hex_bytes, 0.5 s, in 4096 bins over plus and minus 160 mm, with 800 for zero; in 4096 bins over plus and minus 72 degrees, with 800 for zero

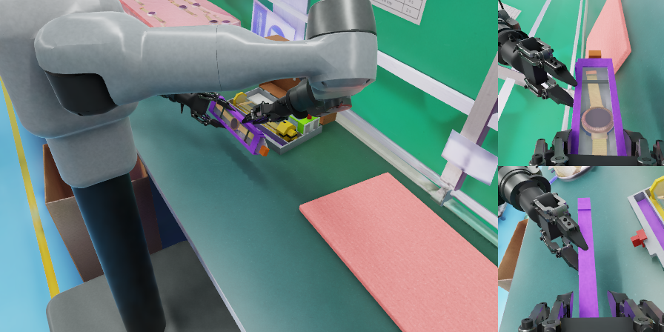R 5 649 935, -62 64 45, 77 41 49, 40. L -55 677 990, 86 23 -45, -36 91 -22, 56. Camera 793, 0 66 76, 100 0 0

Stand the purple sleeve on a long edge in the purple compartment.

80B7FB9098047FC7F7F1A7FE7FF7FD8008008008B5
